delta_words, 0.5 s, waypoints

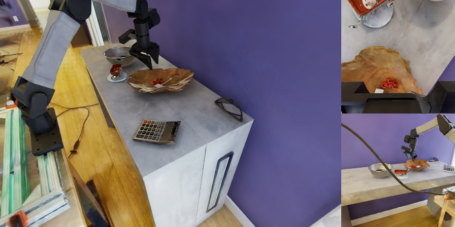R -91 343 780, -3 98 21, 48 -17 86, 51. Camera 433, -2 64 77, 100 4 0

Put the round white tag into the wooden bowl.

R left 172 up 5 away 58 tipnear 5 ccw 30 tipright 2 close 7
